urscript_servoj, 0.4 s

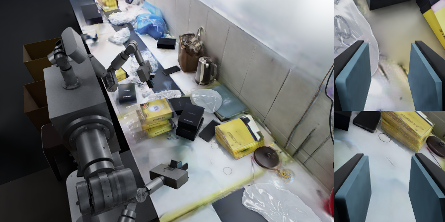R joints 77 -71 40 118 -43 -42 -156, 332 -249 177, 85 33 -41, 50 -76 41, 25. L joints -113 -81 98 -114 -35 115 6, 422 367 172, 20 -37 -91, -56 -80 20, 26. Camera 57 -671 1106, 28 61 -74, 91 -42 -1
servoj([1.3494, -1.2347, 0.6990, 2.0519, -0.7453, -0.7375, -2.7263]) # right
rq_move(176) # right
servoj([-1.9638, -1.4169, 1.7108, -1.9882, -0.6111, 2.0101, 0.1078]) # left
rq_move(175) # left

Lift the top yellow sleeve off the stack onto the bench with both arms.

servoj([1.7480, -1.2301, 0.3720, 2.0203, -0.4213, -0.8747, -2.8930]) # right
rq_move(178) # right
servoj([-1.8960, -1.3637, 1.5921, -1.8591, -0.9125, 1.7942, 0.6064]) # left
rq_move(180) # left
